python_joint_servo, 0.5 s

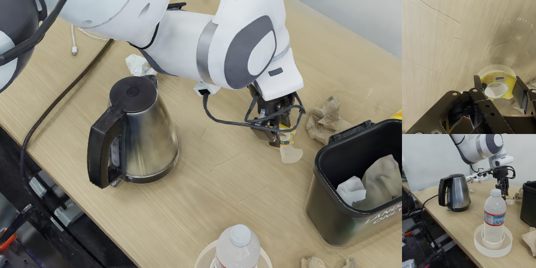R joints -13 21 1 -119 -28 147 86, 599 -162 55, 8 -25 -96, 97 23 2, 42. Camera 111 -408 792, 43 39 -82, 68 -74 0
arm.servo_j([-0.235, 0.374, 0.021, -2.078, -0.484, 2.562, 1.499])
arm.gripper.move(0.042)

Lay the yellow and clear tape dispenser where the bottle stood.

arm.servo_j([-0.243, 0.421, 0.002, -2.111, -0.571, 2.725, 1.456])
arm.gripper.move(0.003)
